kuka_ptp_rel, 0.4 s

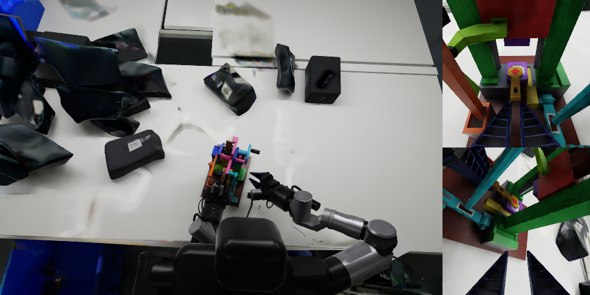R joints -46 -74 71 -123 179 -18 100, 403 -92 116, 54 66 -53, 72 -3 70, 28. L joints 6 13 -42 -121 142 -48 -131, 379 36 77, 88 -21 -42, -23 -97 0, 14. Camera 55 48 1298, 38 0 -93, 4 -100 2

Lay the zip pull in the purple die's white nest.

R: GRIP(29.2)
L: PTP_REL {A1 -5.10, A2 1.12, A3 -0.57, A4 -1.55, A5 5.71, A6 -8.48, A7 1.53}
L: GRIP(0.0)
